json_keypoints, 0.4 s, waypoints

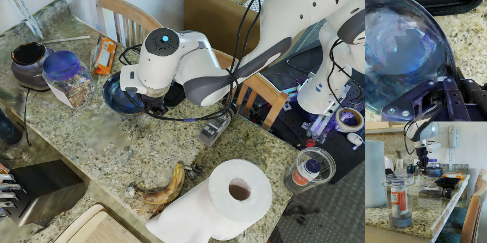R 694 -210 106, 8 -25 -97, -23 94 -26, 7. Camera 868 250 831, -28 -42 -86, -83 55 0
{"arm": {"points": [684.9, -180.7, 221.5, 697.4, -222.9, 109.0, 691.2, -197.6, 102.1]}}

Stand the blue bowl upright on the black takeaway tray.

{"arm": {"points": [581.7, -200.7, 245.9, 592.1, -242.4, 133.4, 587.1, -223.5, 127.7]}}
